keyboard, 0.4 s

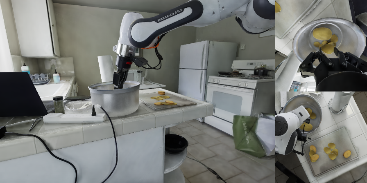R -100 132 695, -25 96 11, -25 5 -97, 57. Camera 243, -1 21 98, 100 3 0

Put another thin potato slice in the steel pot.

> a17 f26 s4 x10
